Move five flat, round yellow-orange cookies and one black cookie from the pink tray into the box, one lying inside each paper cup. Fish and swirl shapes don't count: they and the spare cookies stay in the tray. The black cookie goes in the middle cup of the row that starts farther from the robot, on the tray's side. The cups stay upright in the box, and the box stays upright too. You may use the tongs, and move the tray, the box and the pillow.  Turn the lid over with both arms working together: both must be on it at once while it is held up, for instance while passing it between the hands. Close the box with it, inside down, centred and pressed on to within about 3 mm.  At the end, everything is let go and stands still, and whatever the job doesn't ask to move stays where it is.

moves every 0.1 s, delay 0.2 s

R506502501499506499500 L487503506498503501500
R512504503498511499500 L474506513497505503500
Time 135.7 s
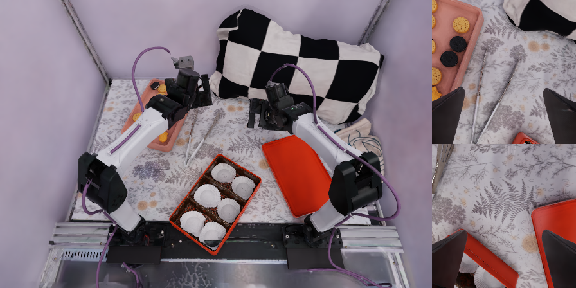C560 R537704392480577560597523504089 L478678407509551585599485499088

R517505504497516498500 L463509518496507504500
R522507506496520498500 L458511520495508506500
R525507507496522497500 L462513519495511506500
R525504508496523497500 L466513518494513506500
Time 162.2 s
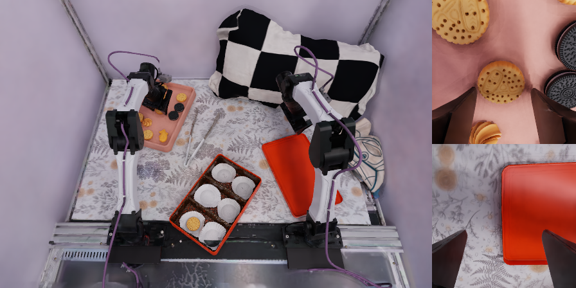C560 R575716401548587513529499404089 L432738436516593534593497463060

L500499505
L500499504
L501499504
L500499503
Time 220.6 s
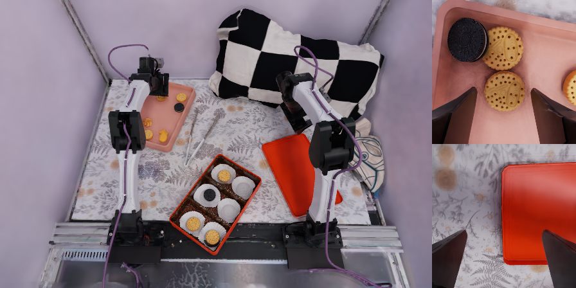C560 R575716401548587513529499404089 L431734459507576564599500490061

L500513493497501500500
L500513493496501500500
L499509494497501500500
L499507495
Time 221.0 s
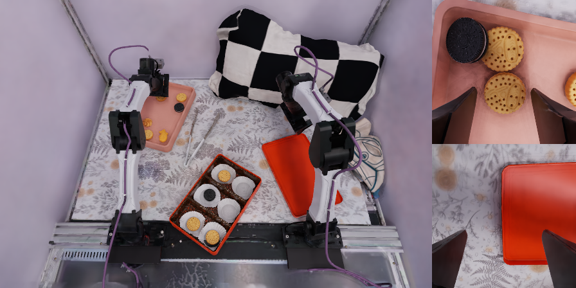C560 R575716401548587513529499404089 L431735459507576564599500490061

L499507495497500500475
L500505496498500500475
L500501498499500500481
L500501498499500500488
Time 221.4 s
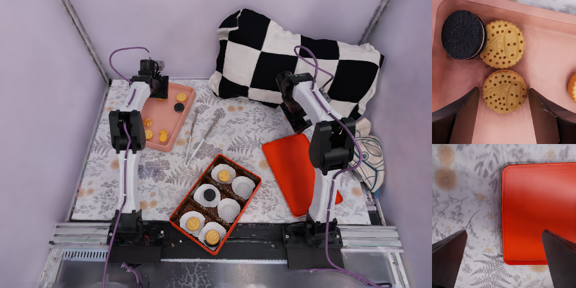C560 R575716401548587513529499404089 L431737458507577563599499490048

L500501498499500500488
L499501498499500500488
L500494499
L500487499
L500473499
L500459501
L503441498504503500490
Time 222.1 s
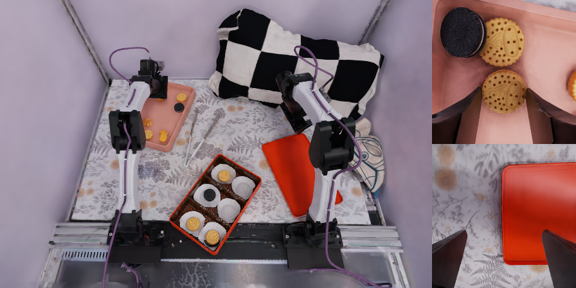C560 R575716401548587513529499404089 L431737457507579561599499490048

L506433491505506500490
L514451473501512501490
L521456464500517501490
L525462463501518501490
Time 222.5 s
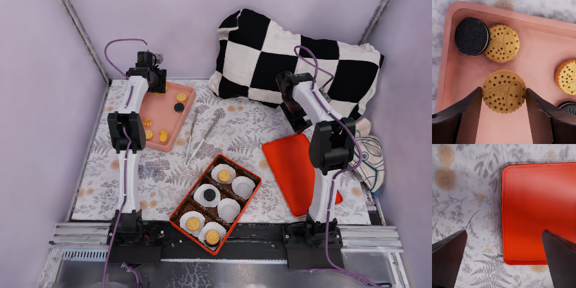C560 R575716401548587513529499404089 L431727457508578562599500488048

L530465467504521501490
L533472469506522500490
L536476472506522500490
L538475473508524499490
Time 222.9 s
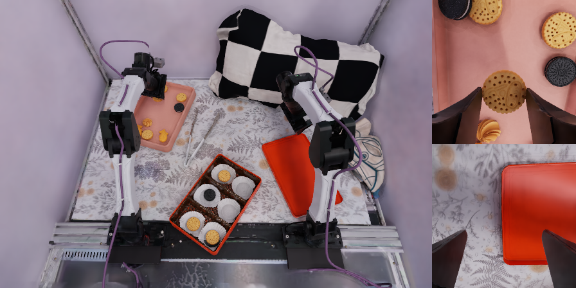C560 R575716401548587513529499404089 L433722443514583554597500475048

L538472474509524499490
L535473474509523499490
L536473472509523499490
L537474471509524499490
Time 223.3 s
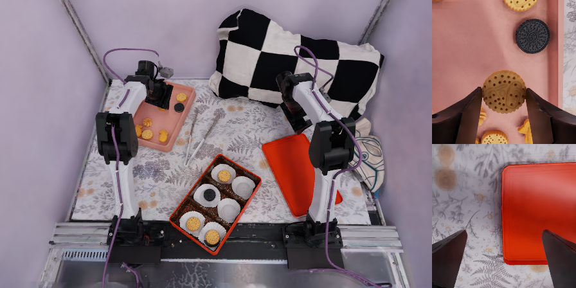C560 R575716401548587513529499404089 L441723430524584548589500455048

L535477471508523499490
L536478470507523499490
L536479469507524498490
L534482469506523498490
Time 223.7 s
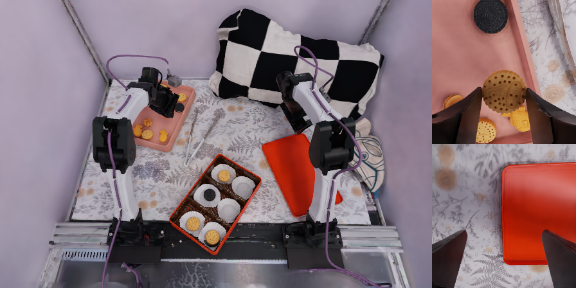C560 R575716401548587513529499404089 L447721420531584544581501441048

L535482466506523498490
L535483465505524498490
L534484465505522498490
L535484463504523498490
